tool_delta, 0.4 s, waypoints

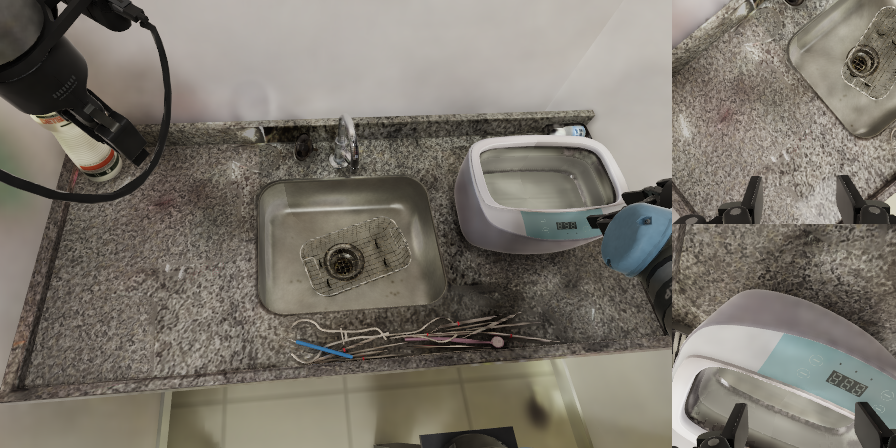R 474 550 324, -12 90 43, -85 13 -52, 72. L -237 390 305, 10 98 16, 83 1 -55, 52. Camera 760, 4 89 46, 100 -5 0

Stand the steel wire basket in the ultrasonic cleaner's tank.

R479675503492505447499 L500500500500500500501
